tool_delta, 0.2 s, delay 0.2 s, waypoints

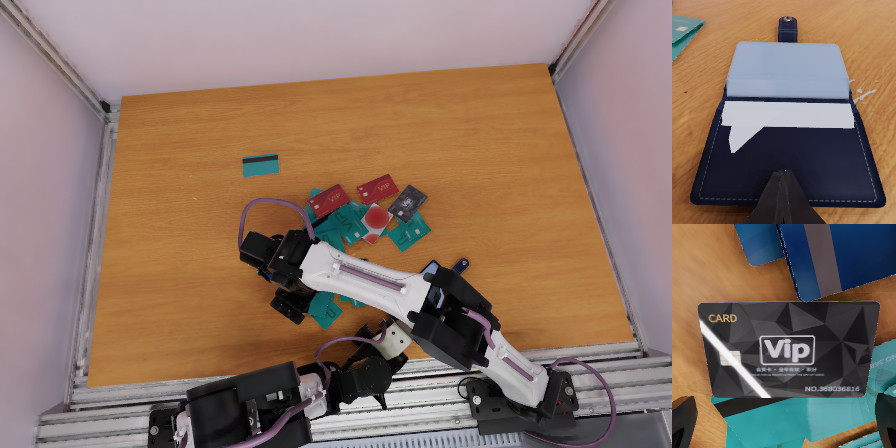R -71 834 162, 1 100 -1, 55 0 84, 92. L 117 848 91, 65 44 63, 70 -1 -71, 0. Camera 864, -2 94 34, 100 2 0

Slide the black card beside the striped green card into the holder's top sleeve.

R503501500501500501501 L493499499500497501500
